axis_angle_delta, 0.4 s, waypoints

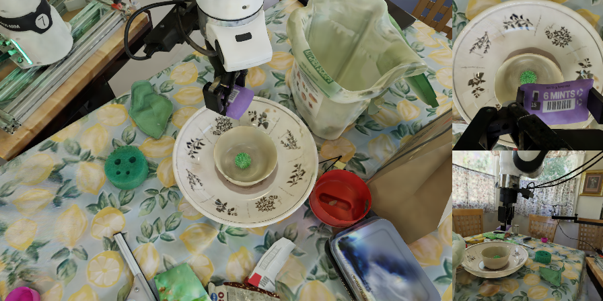R 586 -13 214, 3 -1 -100, -1 100 -1, 69. Camera 748 -330 702, -21 39 -89, 88 48 0

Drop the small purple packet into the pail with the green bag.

position: 9.4 14.5 3.7; rotation: 0.00 0.07 1.00 22.3; gripper: 2.8
